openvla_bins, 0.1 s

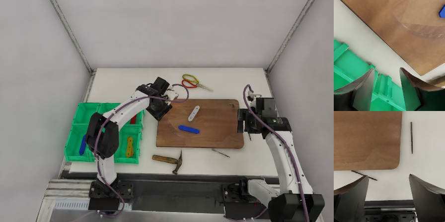R 356 74 878, 5 -4 100, 100 2 -5, 70. L -50 24 1001, 20 27 94, 69 65 -33, 43. Camera 975, -3 -52 -85

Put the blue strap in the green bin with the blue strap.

128 128 128 128 128 128 204 137 131 129 128 134 141 126
